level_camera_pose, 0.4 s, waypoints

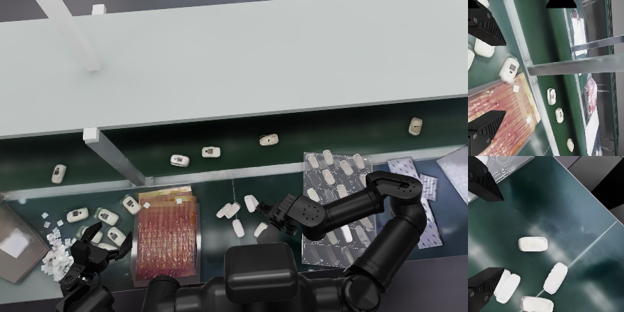R 144 1213 182, 0 100 0, -79 0 61, 108. L -421 1139 158, 23 56 80, 96 3 -29, 108. Camera 1265, -1 94 35, 100 1 0
R536803296500600500421500561108 L395785290523556580596503471108

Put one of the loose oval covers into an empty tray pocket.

R525805290500600500421500562108
